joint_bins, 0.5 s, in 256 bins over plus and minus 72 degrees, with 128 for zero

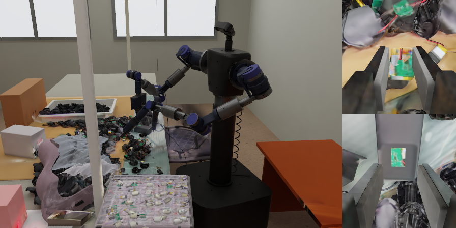R joints 130 -66 -95 -96 32 131 -106, 451 -344 114, 1 0 -100, 74 67 1, 29. L joints 33 107 -29 -45 -19 54 -37, 611 -161 69, 50 -41 -76, -63 -77 0, 20. Camera 940 1675 892, -32 -88 -34, -94 34 0

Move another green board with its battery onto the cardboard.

128 128 128 128 128 128 128 83 126 129 136 135 122 121 125 49
